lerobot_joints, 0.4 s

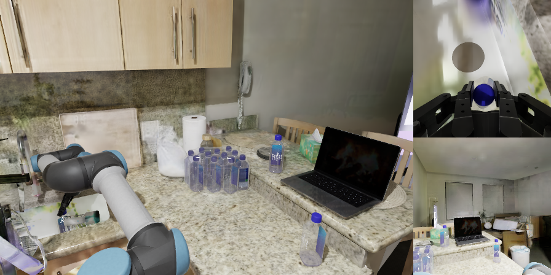R joints -279 -165 -25 114 -117 -241, 135 739 178, -41 28 -87, 56 83 0, 28. Camera -174 -468 882, 70 65 -31, 68 -73 0
{"j1.pos": -278.6, "j2.pos": -165.3, "j3.pos": -24.8, "j4.pos": 114.1, "j5.pos": -116.8, "j6.pos": -241.1, "grip.pos": 34}

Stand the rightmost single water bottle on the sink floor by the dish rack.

{"j1.pos": -278.5, "j2.pos": -165.3, "j3.pos": -25.0, "j4.pos": 114.2, "j5.pos": -116.8, "j6.pos": -241.1, "grip.pos": 7}
